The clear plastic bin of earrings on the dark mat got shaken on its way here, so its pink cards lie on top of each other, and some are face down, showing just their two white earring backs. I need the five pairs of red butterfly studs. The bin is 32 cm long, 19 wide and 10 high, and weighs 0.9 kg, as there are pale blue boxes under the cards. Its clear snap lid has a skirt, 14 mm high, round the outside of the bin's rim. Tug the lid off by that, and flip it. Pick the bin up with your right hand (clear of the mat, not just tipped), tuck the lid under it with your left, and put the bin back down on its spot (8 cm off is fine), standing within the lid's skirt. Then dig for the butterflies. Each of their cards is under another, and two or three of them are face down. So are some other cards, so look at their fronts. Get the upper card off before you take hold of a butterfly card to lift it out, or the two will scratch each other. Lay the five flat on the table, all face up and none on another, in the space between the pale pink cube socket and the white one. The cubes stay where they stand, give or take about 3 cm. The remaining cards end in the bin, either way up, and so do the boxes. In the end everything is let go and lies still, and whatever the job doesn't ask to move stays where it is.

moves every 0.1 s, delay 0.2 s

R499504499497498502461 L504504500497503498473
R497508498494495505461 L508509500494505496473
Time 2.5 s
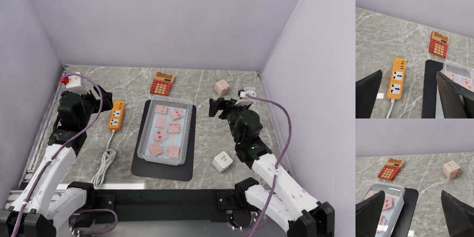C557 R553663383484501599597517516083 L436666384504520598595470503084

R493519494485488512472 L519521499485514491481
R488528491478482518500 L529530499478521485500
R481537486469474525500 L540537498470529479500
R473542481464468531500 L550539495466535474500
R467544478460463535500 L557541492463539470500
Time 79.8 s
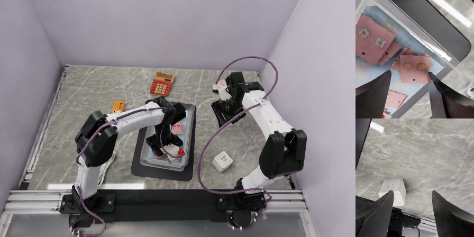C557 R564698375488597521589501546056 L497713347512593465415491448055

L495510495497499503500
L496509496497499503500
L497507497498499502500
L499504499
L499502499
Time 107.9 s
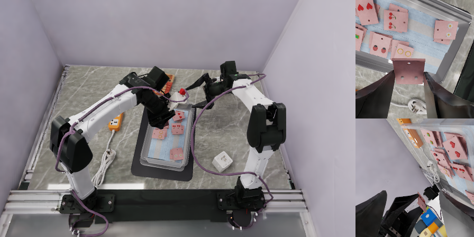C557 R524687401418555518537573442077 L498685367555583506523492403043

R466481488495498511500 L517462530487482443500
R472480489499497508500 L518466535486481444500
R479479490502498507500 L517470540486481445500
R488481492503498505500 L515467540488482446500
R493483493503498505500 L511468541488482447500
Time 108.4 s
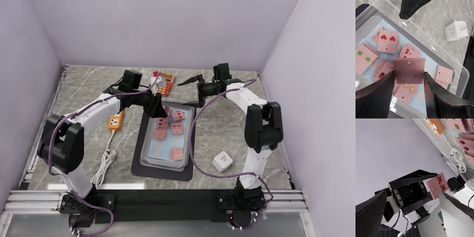C557 R515684401412545515523569431077 L500688383588543520538458418043

R494485494503498504500 L506469532490485454500
R494488494502498503500 L502465524493487461500
R494495494500497503500 L498462514497491472500
R493501495499497502500 L495462505500495482500
R493501495499497502500 L494469501500498489500
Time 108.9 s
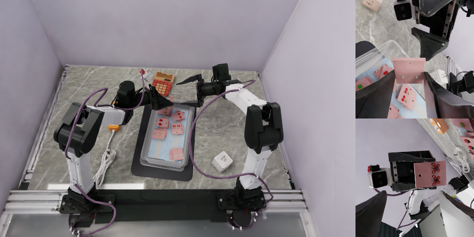C557 R514683402411544516521569431077 L505688397593502537528432433043

R493500495499497502500 L494482499498499494500
R493500495499497502500 L494490499496499497500
R494500495499497502500 L494494500496499499500
R494500495499497502500 L494496500496499500500
R493500495499497502500 L496496499
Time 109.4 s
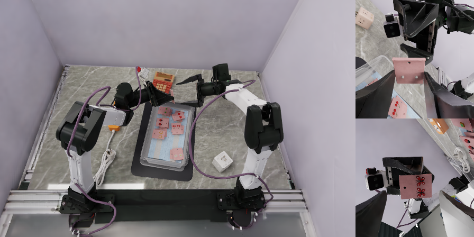C557 R514683402411544516521569431077 L505681398592490538521430431043

R494500495499497502500 L498496498
R495500496499498502500 L500496497
R498501498 L500497498
hold
R500502500 L501502499
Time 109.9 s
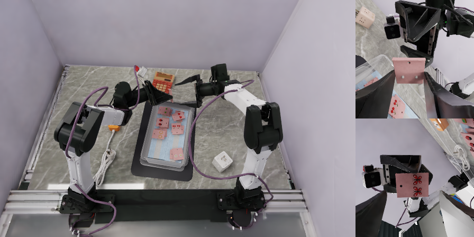C557 R512683400411543514522569431077 L504680398592491539521429433043

R501503500 L501502500
R501502500
hold
hold
hold
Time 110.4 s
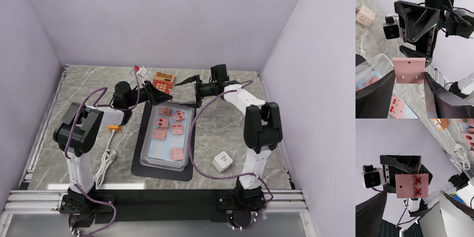C557 R512683400410542514521569430077 L504680398592492539522428434043

R496500499500501500500
R492500497500503501500
R487499496500504501500
R483496495501505501500
R483489498504504501500
R486485501506504501500
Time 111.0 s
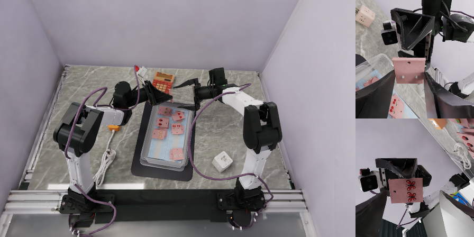C557 R510686398410542512520566427077 L504680398592492539522428434043

R491482504507504500500
R494482504507504500500
R495483501506503499500
R495483500506502500500
R496483499506502500500
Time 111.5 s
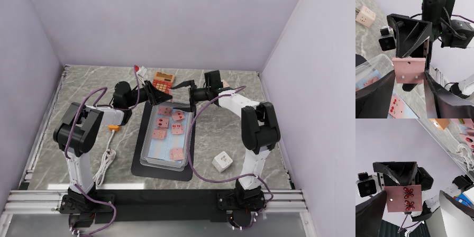C557 R506687398410541514518565426077 L504680398591492540522428434043

R496483499506501500500
R496484498506501499500
R496483498506501499500
R496484498506501500500
R498488499504500500500
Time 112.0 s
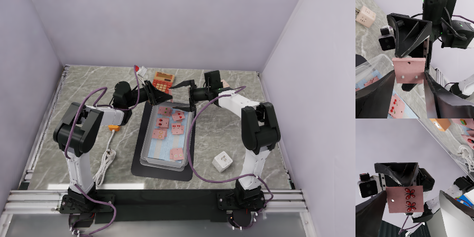C557 R506687399410541515517565426077 L504680398591492540522428434043

R502496503
R505503506
R504505506
R504504505
R503504504
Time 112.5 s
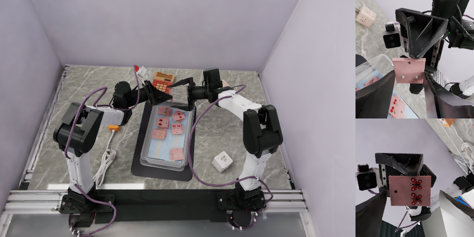C557 R504682397410540516518569430077 L504680398591492540522428434043

R502503503
R501503502
R500503501
R500503501
R500503501
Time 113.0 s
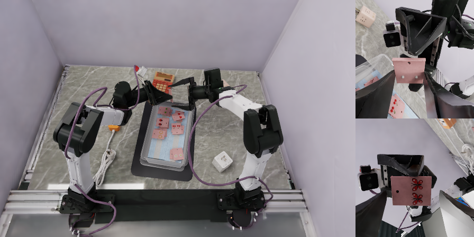C557 R505682398410540518517569430077 L504680398591492540522428434043

R499502501
hold
hold
hold
hold
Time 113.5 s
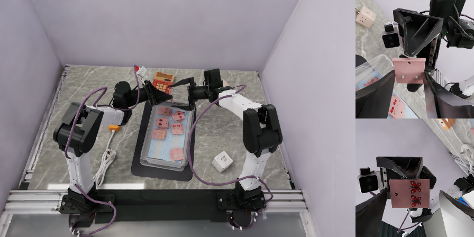C557 R505683398410541517517568429077 L504680398591492540522428434043

hold
R500500500501499500500
R500499500502498499500
R500499501502498499500
R499499500502498499500
hold
R500502498
R500502499
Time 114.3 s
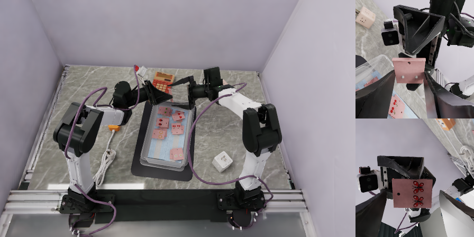C557 R504682398410541517519570431077 L504680398591491540522428434043

hold
hold
hold
hold
hold
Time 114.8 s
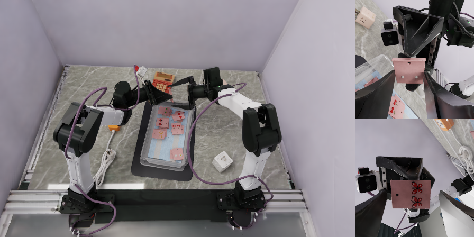C557 R504683398410541516520570431077 L504680398591491540522428434043

R500500499499500500472
R500500499499500500472
R500500499499500500480
R500500499499500500495
R500500499499500500495
R500500499499500500495
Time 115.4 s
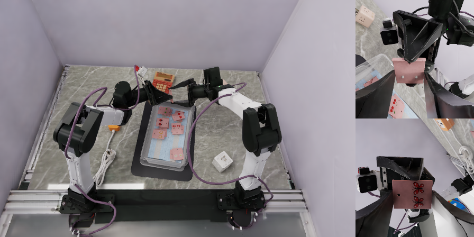C557 R504683398410541517520570431055 L504680398592492539522428434043

R500500499499500500505 L500500500501500500516
L500500500501500500516
L500496500501500499512
L499493499502500499500
R507497504501500500500 L493491496
R513494507502500501500 L488489494502500499500
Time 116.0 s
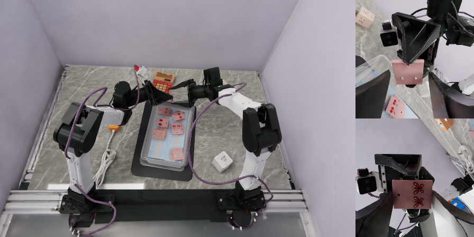C557 R504683398411542516520569431055 L504679398592491539521429433058

R522494515507500497500 L484490488504501503510
R529495521512501494500 L481490484507503507510
R532504529521501484500 L493499479512508519508
R534515534527503475500 L508510477515513531500
R541525540532503464500 L520530473516518543500
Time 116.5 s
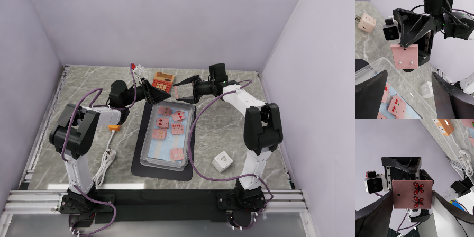C557 R511681403412543521520573434055 L500675397591490539523434428068

R550530544534503456500 L526541469516520551500
R562531543533501449500 L528566462512523558500
R572529542531500444500 L524588459510523564500
R583525535526498440500 L521592458512523569500
R590521530521496438500 L517595457513523572500
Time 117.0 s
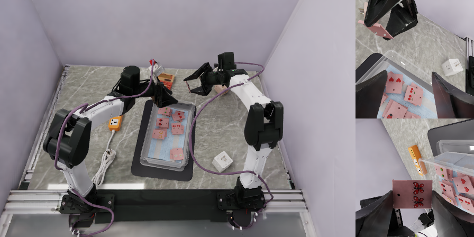C557 R526685418434562543550578463055 L510677393594521527532468411068

R596515522515493437500 L506590457511520568500
R599511515510491436500 L492575462510517560500
R589519506503491443500 L478552476506510544500
R578528498498492450500 L473533488503505530500
R555541495496495464500 L475520494500501519500
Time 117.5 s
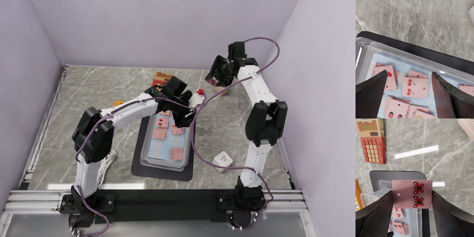C557 R556689429479579558591537483055 L525700380567573516516507402068

R535549496497496476500 L481513493498501512500
R520559497498498485500 L487511492496501508500
R513557504501499490500 L490511492495501506500
R510553510505501493500 L492510491495501505500
R508553513506501494500 L493510491495501504500
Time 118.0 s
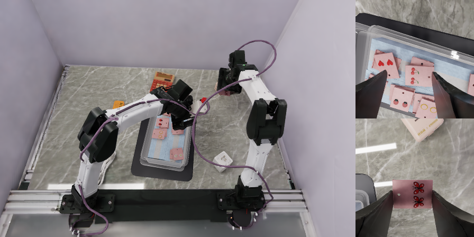C557 R571705424501586551599505490055 L520704380554582520512515402068

R507549512506501495500 L494509491495500504500
R507545512506501496500 L495507494496500503500
R507533511507502496500 L496506495497500502500
R507525510507502496500 L498504497
R506514509506502496500 L498505496498500500500
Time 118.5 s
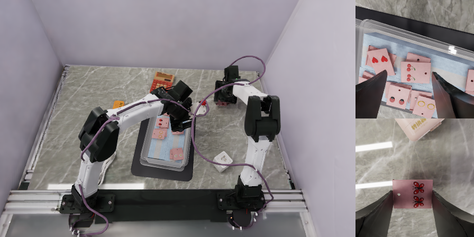C557 R572725425502586550599503491055 L518706378550585516511512401068

R507508508505502496500 L497508495498500501500
R507505506504502496500 L497507495
R507505503503502496500 L497507495
R507506502502502496500 L497507495
R507506500501502496500 L497507495
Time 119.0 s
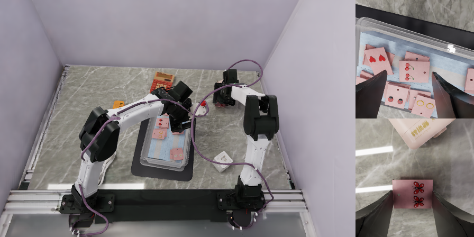C557 R572729427502584554599504491055 L518707378549586516511511401068

R507506500501502496500 L497507495
R505504500501501497500 L498506496
R503502500 L499502498
hold
L502498501
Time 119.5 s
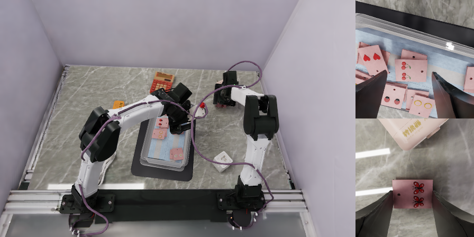C557 R573731427506584555599501489055 L517709377548587514511510401068

L502497501
L502497501
L502497501
L502497501
L502497501
L502497501
L502497500
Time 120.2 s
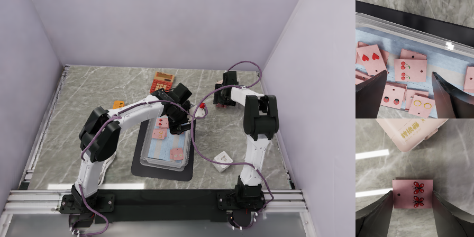C557 R574731427506583555599500489055 L517709377547587514511510401068

L502498500
L501498500
R499494501501500501514 L502501501
R499488503502500501512 L502505501498499500500
R499476503505500501510 L503510501
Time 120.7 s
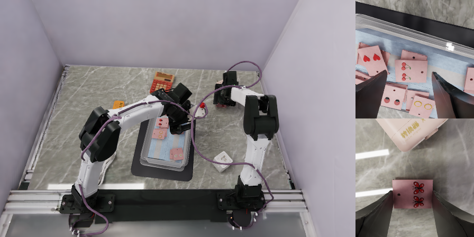C557 R574731427506583555599500489056 L517709377548587514511510401068

R499464504507500501500 L503514501497498501500
R499453500509499501489 L503518501498499501500
R499444496510498501489 L501522500498499502500
R501447480504493500492 L500521500
R503454465498488499500 L499519500498499502500
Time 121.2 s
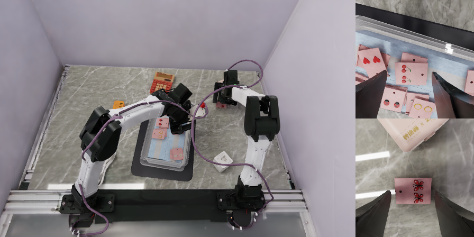C557 R574726427506581558599500489061 L518710377549586514512509401068

R504462445490482498500 L500515500
R506467429485478497500 L500513500
R505467420482475496500 L499512499
R504466416481472496500 L499512499498499502500
R503467414480471496500 L498512499498499502500
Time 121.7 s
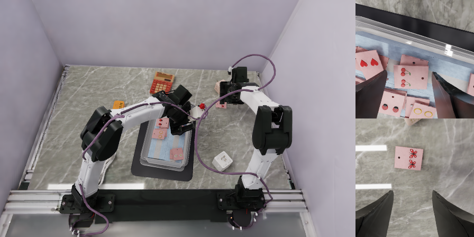C557 R576711413501583555600497504057 L518712377549586514512510401068

R503470412479471497500 L499511499498500502500
R502475419479474497500 L498508499
R501478426481477498500 L499503500
R498487445484483500500
R497493462488488501500
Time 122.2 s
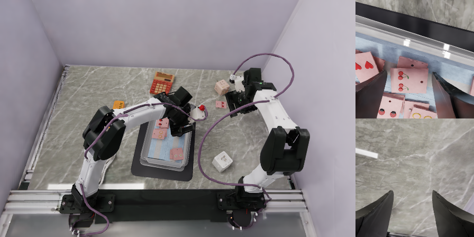C557 R579698387493592538594493533057 L518716377548587513512508401068

R496501477489492502500
R496507485490495503500
R496506489492497503500
R496504492494498503500
R495501493496499503500
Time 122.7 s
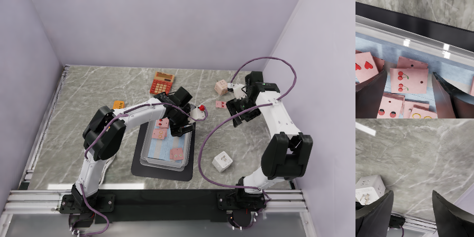C557 R580697377491596525589497545057 L518716377547587513512508401068

R495499494497499503500
R495499494497499503500
R496499494497500503500
R496499494497500503500
R497499496498500502500
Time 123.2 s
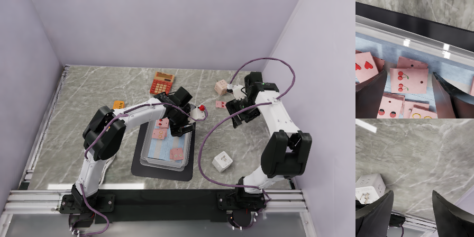C557 R580698376490597523589498546057 L518716377547587513512508401068

R498499499
hold
R500498502
R500498502
R500498503
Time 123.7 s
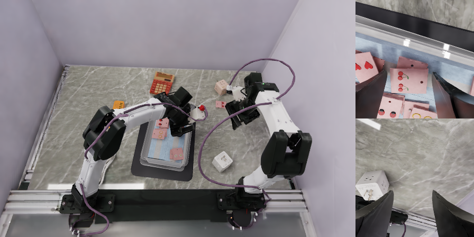C557 R579699374488597520589501546057 L518716377547587513512508401068

R500498503
R501498502
R501499502
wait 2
L500499500500500500482
L500499500500500500482
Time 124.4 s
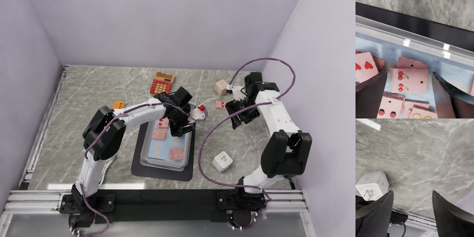C557 R579698375488597521589501546057 L518716377548587513512508401068

L501494500501500499487
L501489501502499498495
L501477501503499496495
L501466502505499494495
L501455501507499492505
L501448501508500491500
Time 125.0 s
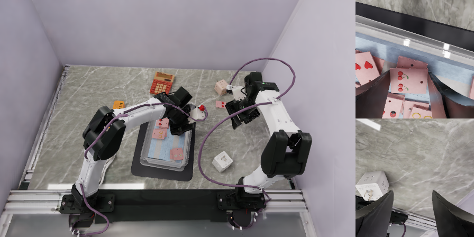C557 R579698375488597521589501546057 L518715377548587513512508401055

L496457494506501493500
L491469488503503496500
L478484472498509500500
L466497458494513504500
L456505447491517506500
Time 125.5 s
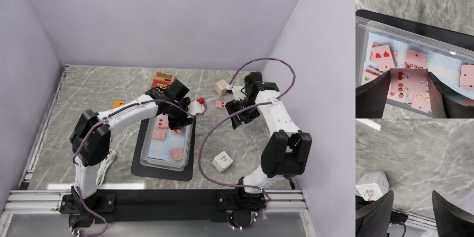C557 R579698375488597521589501546057 L517699376555581519512515402055

L453507444491519507500
L462512455493516505500
L470517465494513504500
L483526480495508503500
L491532490495505503500
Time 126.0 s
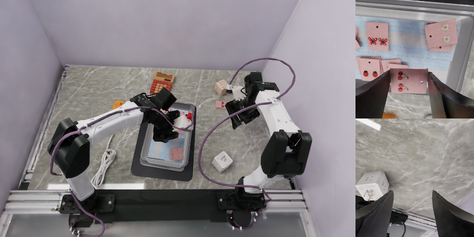C557 R579698375488597521589501546057 L503700358551586502492507401055

L496533497496502502500
L500533502497501501500
L501532503
L501529503497500501500
L502520503
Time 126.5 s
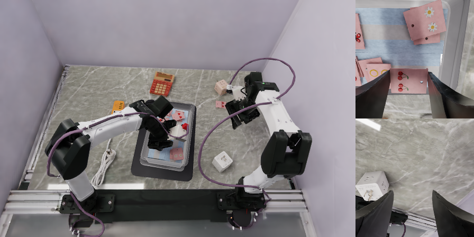C557 R579698375488597521589501546057 L499709353547588495486502401055

L502513504
L501511503
L500510502
L500510502
L500510502
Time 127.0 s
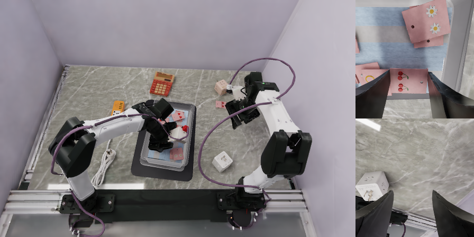C557 R579698375488597521589501546057 L499713354547588494485501401055

L500510501
L499508500
L500503500
hold
hold
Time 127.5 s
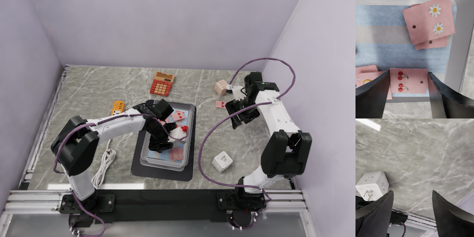C557 R579698375488597521589501546057 L499715354547588493486499401055

hold
L501495501501500499514
L501491501502500498512
L501480501505500495510
L501470502507500493500
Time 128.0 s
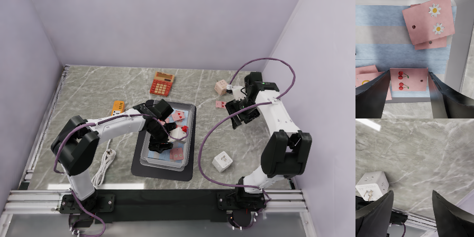C557 R579698375488597521589501546057 L499715354547588492486499401062

R496493503501498500500 L502454503510499490500
R492487506503496500500 L503443503511500488500
R474485505503489500500 L498439504509497491489
R457489499501482500500 L494438504505494494489
R435495494499473500500 L475450509499481500492
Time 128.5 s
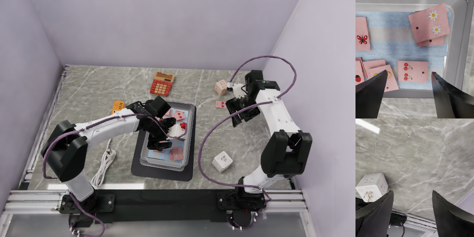C557 R578696378488596524588499547057 L500706355554584499486508401066

R425500492498468500500 L457464510495469504500
R422502492498465500500 L434483512489454508500
R421503493498464499500 L420494515487443512500
R422502493498464500500 L415497519486437513500
R421501493499464500500 L413499520486434513500
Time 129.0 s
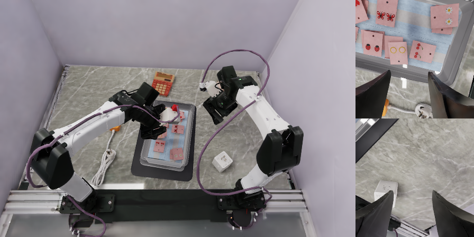C557 R553693379480596521567497574057 L490692361554583513514506401057

R424503491499464500500 L417505520485436515500
R427504490498465500500 L421509519484438515500
R441513489498470500500 L438507515487450513500
R455521490497475499500 L452506511490460511500
R478536487496484498500 L471502502494475509500
